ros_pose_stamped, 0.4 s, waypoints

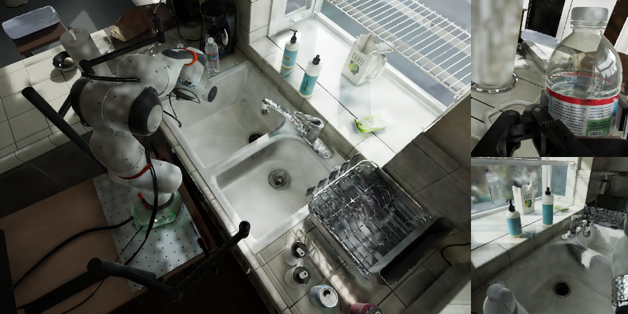R 234 488 163, -37 92 -16, 89 39 21, 62. Camera 86 -480 1013, 23 41 -88, 87 -50 0
pose: {position: {x: 0.2337, y: 0.4878, z: 0.1626}, orientation: {x: -0.356, y: -0.674, z: -0.419, w: 0.493}}
gripper: {position: 0.0617}

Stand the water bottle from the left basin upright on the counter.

pose: {position: {x: 0.2299, y: 0.5560, z: 0.1490}, orientation: {x: -0.408, y: -0.588, z: -0.424, w: 0.555}}
gripper: {position: 0.0609}
